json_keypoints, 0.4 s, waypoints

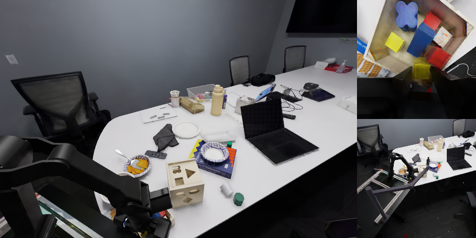R 175 -201 64, 5 1 -100, 10 -100 0, 34. Camera 32 -416 667, 76 37 -54, 41 -91 -4
{"arm": {"points": [169.8, -202.1, 184.1, 172.8, -174.4, 64.4, 178.1, -227.9, 64.2]}}

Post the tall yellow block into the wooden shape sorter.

{"arm": {"points": [169.7, -202.5, 184.2, 172.9, -179.9, 64.4, 177.1, -222.3, 64.1]}}
